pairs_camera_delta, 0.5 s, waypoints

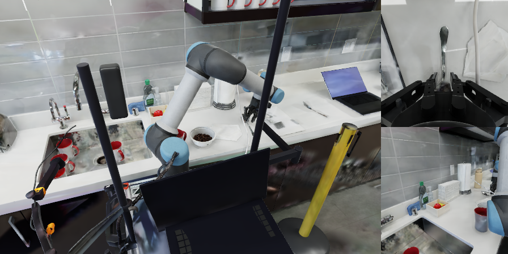R 370 -46 1500, -20 82 54, -96 -6 -27, 30. Camera 885, 0 -81 -58

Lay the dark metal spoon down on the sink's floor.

position x=-6 y=+19 z=+11 rotation rx=-0.3 ry=-0.1 rz=+0.2 grip=-12
